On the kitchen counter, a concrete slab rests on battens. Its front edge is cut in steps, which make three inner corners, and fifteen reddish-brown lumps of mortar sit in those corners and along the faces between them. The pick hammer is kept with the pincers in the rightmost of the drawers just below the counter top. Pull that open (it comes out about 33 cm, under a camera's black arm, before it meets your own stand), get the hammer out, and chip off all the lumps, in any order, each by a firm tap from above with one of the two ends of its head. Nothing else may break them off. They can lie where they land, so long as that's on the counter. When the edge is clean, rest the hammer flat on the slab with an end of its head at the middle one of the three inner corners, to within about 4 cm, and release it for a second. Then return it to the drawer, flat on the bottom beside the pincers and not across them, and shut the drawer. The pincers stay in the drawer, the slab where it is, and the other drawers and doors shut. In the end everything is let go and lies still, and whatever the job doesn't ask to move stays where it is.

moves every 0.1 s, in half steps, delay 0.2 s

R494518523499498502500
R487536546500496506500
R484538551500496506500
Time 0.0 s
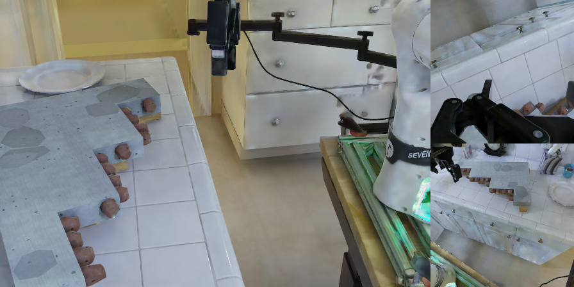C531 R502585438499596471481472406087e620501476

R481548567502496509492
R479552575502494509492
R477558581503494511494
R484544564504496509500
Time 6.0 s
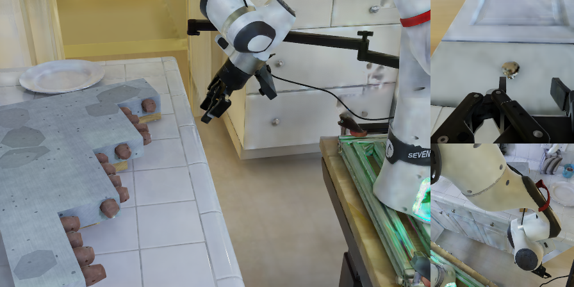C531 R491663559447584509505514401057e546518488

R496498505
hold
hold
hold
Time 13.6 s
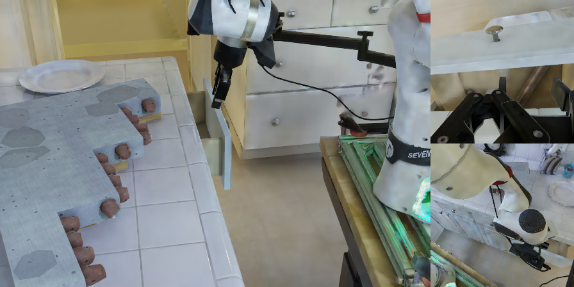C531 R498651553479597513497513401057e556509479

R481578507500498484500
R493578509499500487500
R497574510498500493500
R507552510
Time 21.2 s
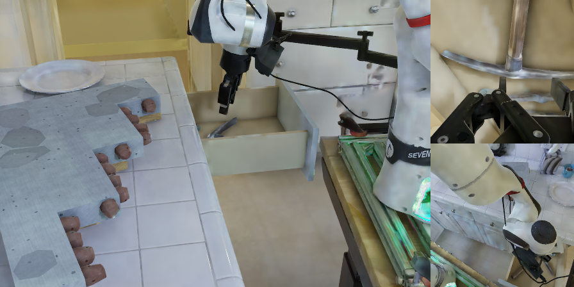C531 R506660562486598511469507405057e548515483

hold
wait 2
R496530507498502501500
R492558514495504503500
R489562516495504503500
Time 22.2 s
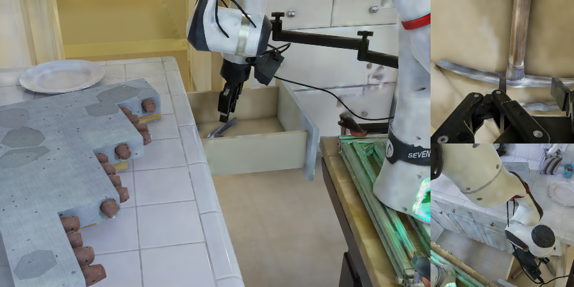C531 R507668563487599510466505406057e543520486

R478608521494500507500
R479588515496498505500
R479568509496498505494
R479548509498498506494
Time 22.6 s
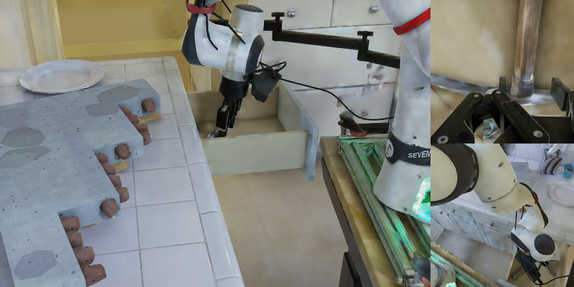C531 R506680565486599508464502407057e536529492

R478528506498498508485
R480516505498498508489e503510528
R482508503498498508492
R484506504498498508500
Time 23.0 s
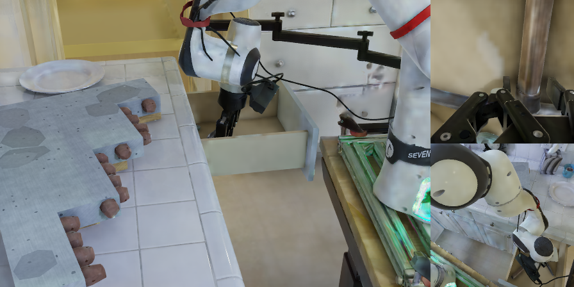C531 R506688566487599507464502407049e531536494

R488504505498498508500
R489502503500498506500
R491502504
R493500502
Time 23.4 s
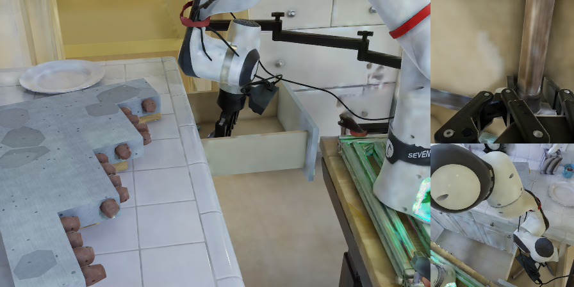C531 R505689566486599506464501407040e532536496

R496498501
hold
R499496498500500500460
R501496498500500500460
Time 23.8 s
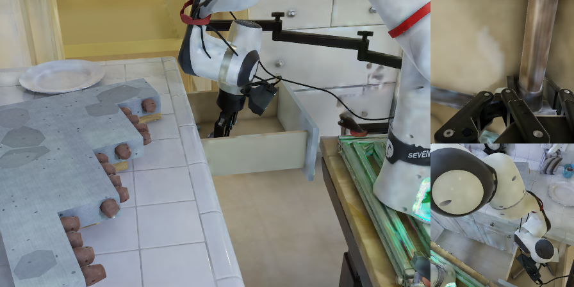C531 R504690567484599506465500406040e532536498

R501496498500500500462
R501496498500500500468
R501496498500500500468
R501496498500500500468
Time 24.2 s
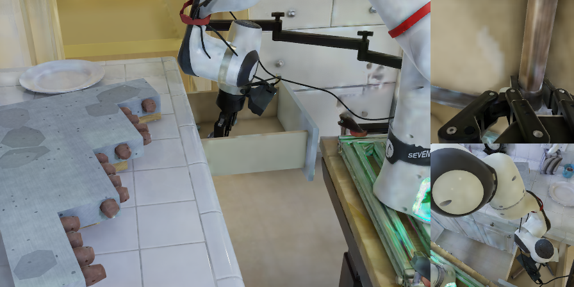C531 R504690567484599506465500406032e532536497

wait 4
R501480498
R501462498504500501490
R502438499508500502490
R500416500510500503490
R501426498508500502490
R501444498
R505466497
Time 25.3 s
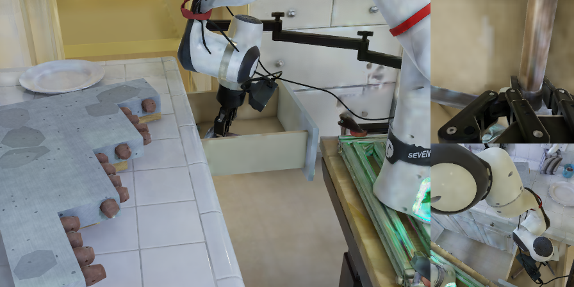C531 R503684567483598510465503406032e534533496

R506482500
R507488504
R505490505
R500488506
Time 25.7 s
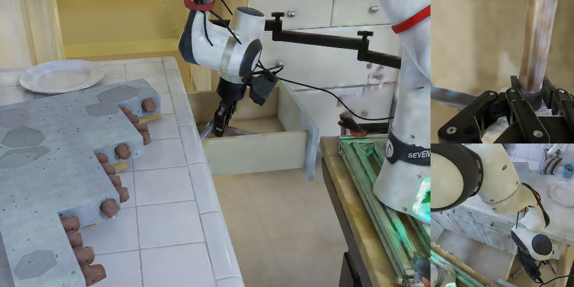C531 R503680566482598510465503406032e536529494

R497490503
R498492501
R498496499
hold
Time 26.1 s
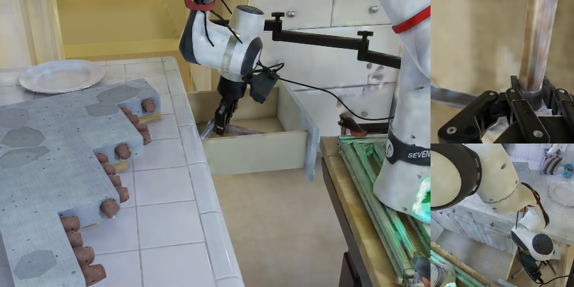C531 R504679567483598511465504407032e536529493

hold
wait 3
R498470501503498503490
R495440503504496507490
R496410501506494510490
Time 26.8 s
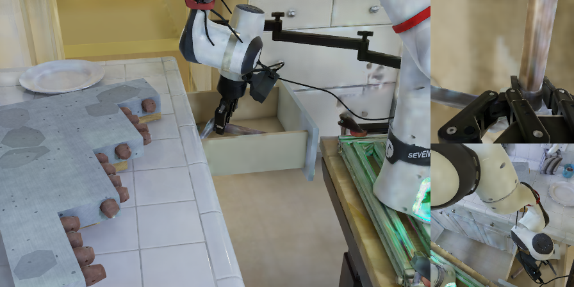C531 R504679567483598511464504407032e537528493

R495392495503490513490
R499382489498488516490
R502382486495486519490
R502382457485486525490
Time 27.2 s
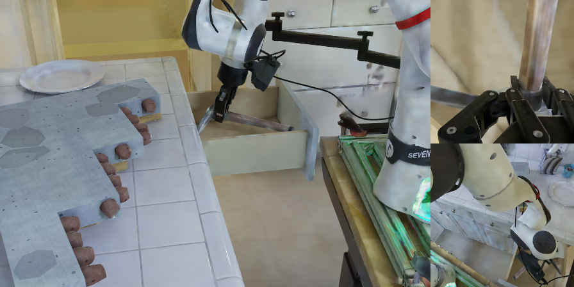C531 R503668568480597514467506406032e543521491

R497382431478484527490
R479384403467482530490
R461386385460482532490
R445390377455482533490
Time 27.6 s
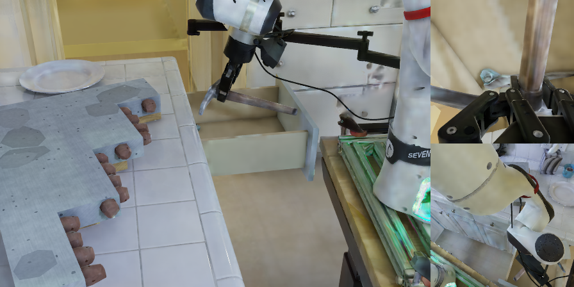C531 R504653565470595507473499404031e558510489

R437392376454484531490
R434394380453486526490
R435396382452486524490
R438394387452486522490
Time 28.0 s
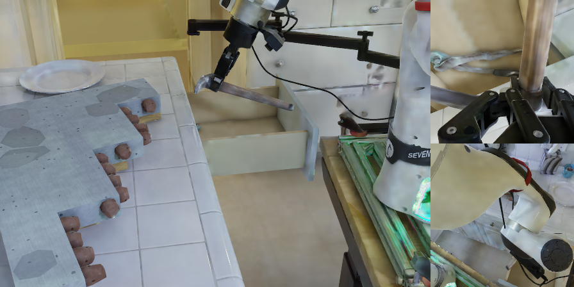C531 R498640550459590487482478404031e574503488

R439392390451486520490
R440386394451486518490
R439380398451486518490
R439376400451488518490
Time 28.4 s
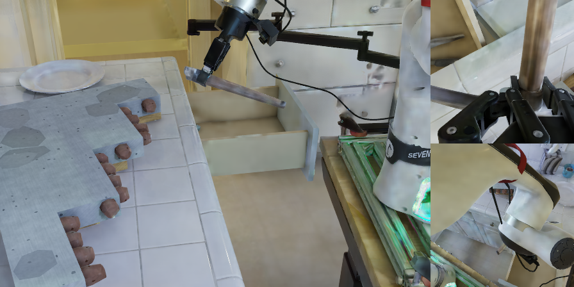C531 R490626528452578459494451413031e584500487

R438374402451488518490
R436372401451488520490
R437370399449488519490
R438370402449488519490
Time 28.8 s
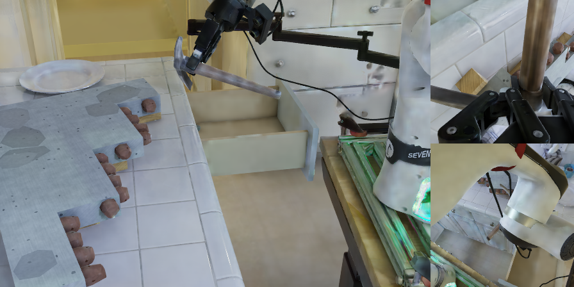C531 R485611512451562439504431427031e588500486

R440372404450488517490
R440374404450488517490
R438376404448488517490
R448408434461492512490
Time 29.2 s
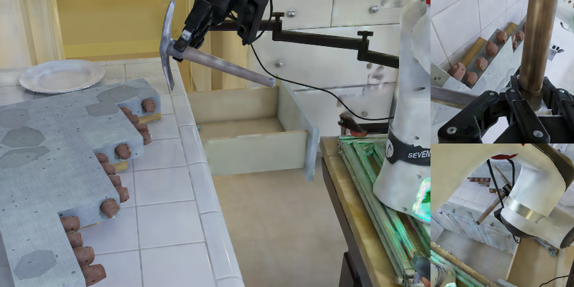C531 R479595496452542423514417447031e588499486

R459440468477496508490
R466464495486498504490
R469472506490500506490
R469474508490500506490
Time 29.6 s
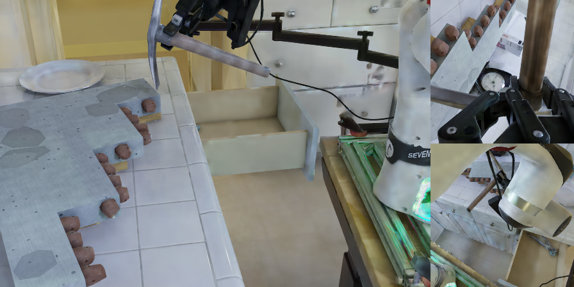C531 R476585485454527415520410461031e588499486

R468474510492502506490
R475480509495500505490
R483490508
R493496504
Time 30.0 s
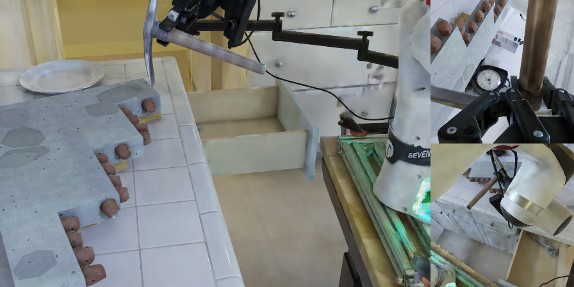C531 R474583485454524415521409463031e586500486

hold
hold
hold
R503498497
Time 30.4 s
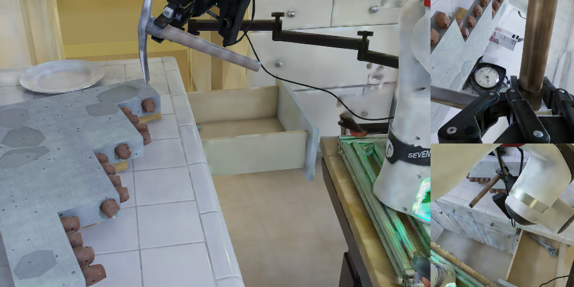C531 R472582486454523414522409465031e583500486

R503498497
R497526497
R491556495
R487586496
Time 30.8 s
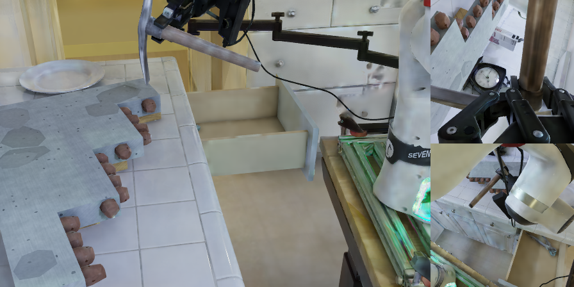C531 R472582486454523414521409465031e582500486

R489582495
R497586497
R502580501
R522508504
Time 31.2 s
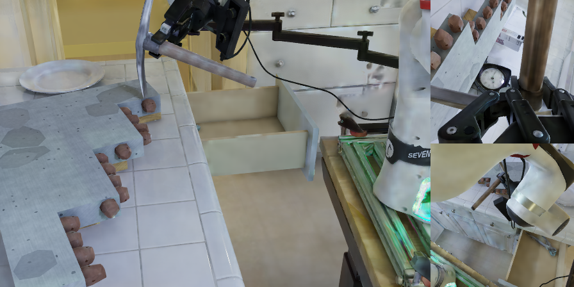C531 R470591485453522414521409465031e576502486

R542442506
R512416493
R486414477
R458432465
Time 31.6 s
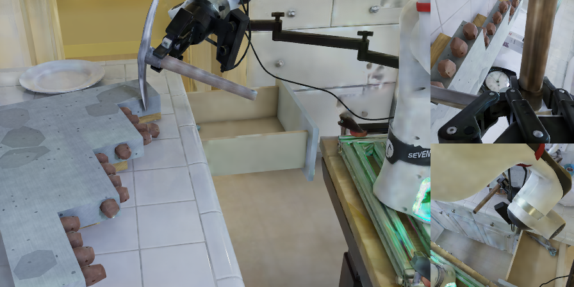C531 R471595486454522414522409465031e573503486

R456464465
R445484468504502495490
R439496475504502493490
R451532488504504493490
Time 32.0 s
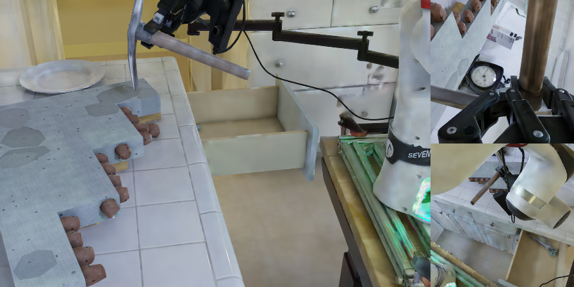C531 R467584483454520413524409466031e578501485

R463568498504504493490
R474600505504504495490
R481590507505502495490
R491582504
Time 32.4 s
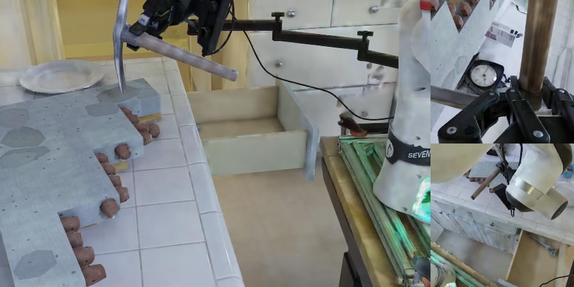C531 R461583479454520413523409467031e575502484

R498568499
R515496498
R532430498
R537410471
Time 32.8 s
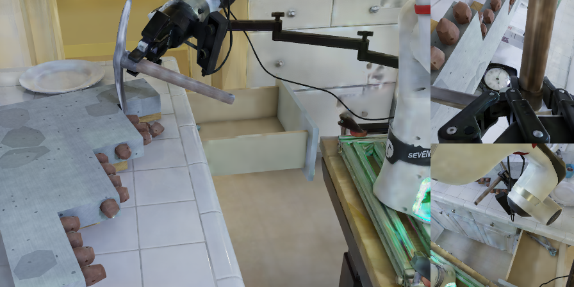C531 R460596480453522414520408465031e566505484

R544410446
R544438440
R538468444
R533488457505502495490
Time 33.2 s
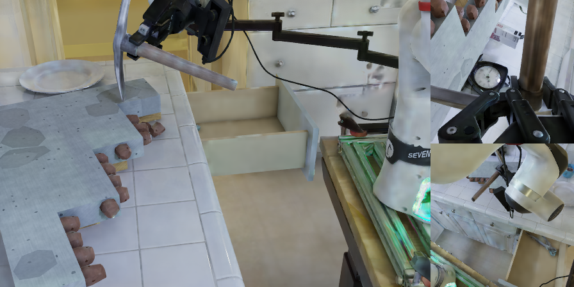C531 R462586477454520414523409466031e574502484

R517532476505502495490
R505566489505502495490
R495594496505502495490
R490586499505502497490
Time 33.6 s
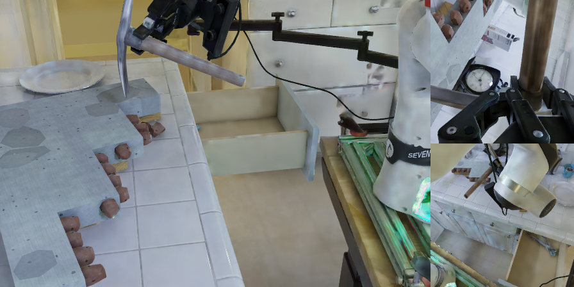C531 R464583472454520413523409467031e580500483

R494584498
R504572495
R520502495
R536434498
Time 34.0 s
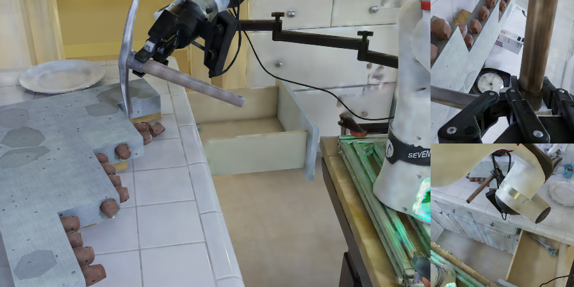C531 R464594472453521414521408466031e575502483

R542412470
R551412446
R548438439
R545468444505500495490
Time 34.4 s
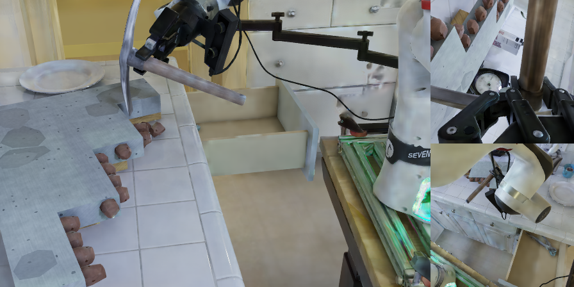C531 R465592471454521414522409466031e576501483

R537488458505500495490
R520530479506500493490
R505566491505502495490
R492594498505502495490
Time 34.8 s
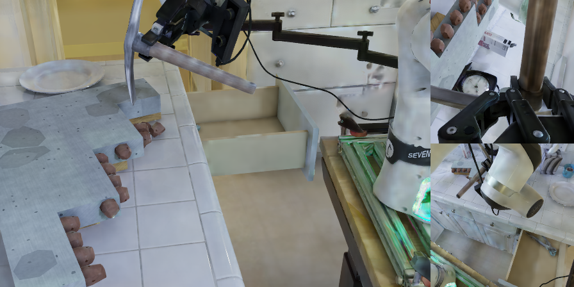C531 R468582464454519413524409467031e588499483

R488588499505502497490
R494584498505500497490
R502574494
R521502500
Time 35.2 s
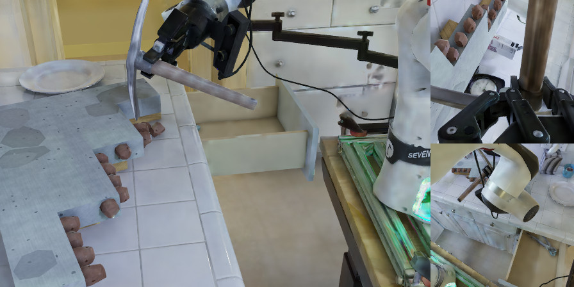C531 R469592463453521414522408466031e583500482

R541436503
R540412476
R537412448
R535436435
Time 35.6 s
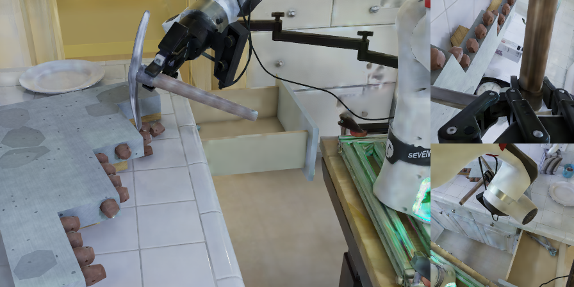C531 R469594463454522414521409466031e581500482

R529466440
R524486453505502495490
R509526475504504495490
R498560491503504497490
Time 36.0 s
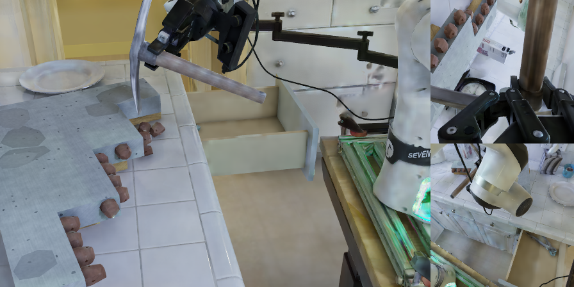C531 R472583456455520413524409466031e592499482

R488588499503504497490
R487584501
R492582498
R501572496
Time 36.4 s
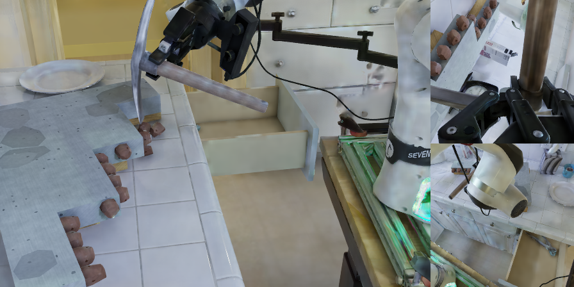C531 R472587454454521414522408466031e592498481

R522504502
R543440508
R523420484
R504420462
